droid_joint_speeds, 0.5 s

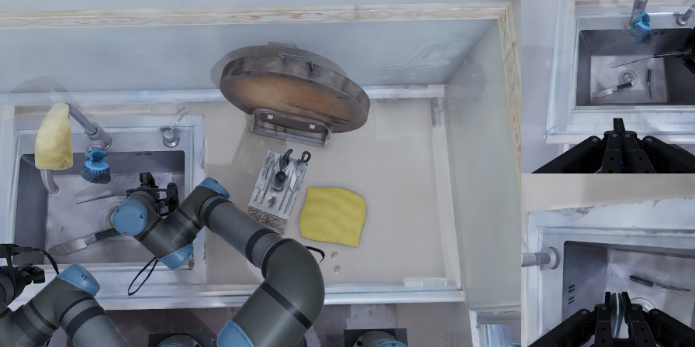R joints 137 -50 93 -148 -106 129, 448 323 23, 38 -3 -93, -92 -10 -37, 18. L joints 133 -110 129 -123 -102 41, 233 569 227, 34 0 -94, 0 -100 0, 0. Camera 109 41 1594, 24 0 -97, -2 -100 0

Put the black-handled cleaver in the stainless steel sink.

[-0.01, 0.41, -0.12, -0.44, 0.27, 0.63, 1.00, 0.00, 0.00, 0.00, 0.00, 0.00, 0.00, 1.00]
